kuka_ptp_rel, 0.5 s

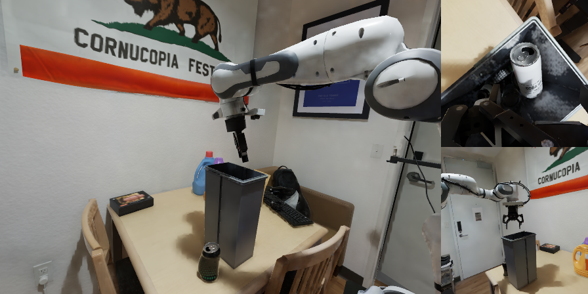R joints 24 17 -34 -82 -3 83 -53, 563 -94 408, -27 -15 -95, -66 75 7, 87. Camera 194 502 569, 62 -76 -17, -76 -64 7

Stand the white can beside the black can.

PTP_REL {A1 1.08, A2 0.22, A3 -1.38, A4 -0.04, A5 0.38, A6 0.09, A7 -0.32}
GRIP(87.1)
